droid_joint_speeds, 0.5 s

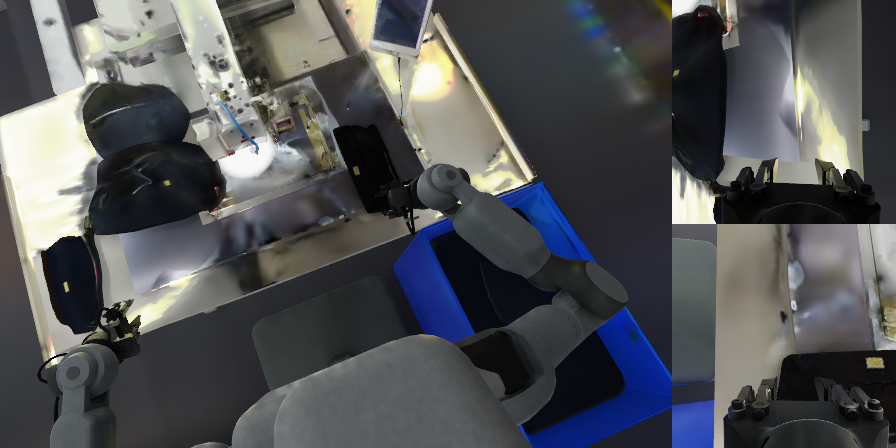R joints 119 -34 -165 110 -21 -25 -68, 411 -268 56, 25 24 -94, 97 -5 24, 44. L joints 96 -31 -51 -120 33 10 58, 370 412 122, 47 -4 -88, -88 6 -47, 45. Camera 141 -29 1187, 23 -9 -97, -37 -93 0

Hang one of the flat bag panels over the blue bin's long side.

[-0.06, -0.11, 0.13, 0.00, -0.13, 0.05, -0.11, 0.50, -0.27, 0.27, 0.16, 0.80, -0.25, -0.49, -0.01, 0.50]
